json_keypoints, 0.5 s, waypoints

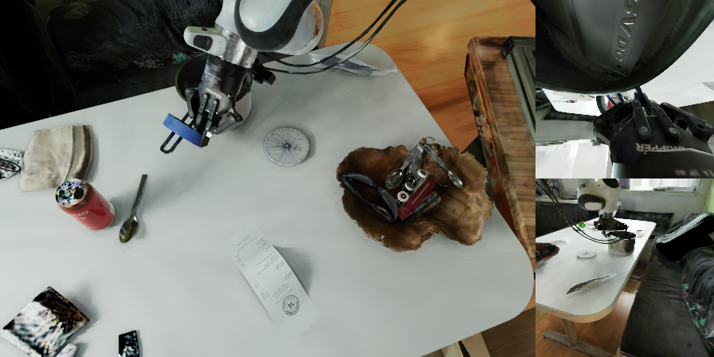R 813 144 92, 35 56 -75, -84 54 2, 14. Camera 640 525 680, 4 -46 -89, -100 -8 -1
{"arm": {"points": [771.4, 76.0, 182.0, 827.1, 134.4, 91.6, 798.8, 152.6, 92.2]}}

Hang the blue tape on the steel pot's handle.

{"arm": {"points": [762.8, 76.1, 186.7, 826.8, 130.9, 97.8, 785.2, 157.4, 97.8]}}
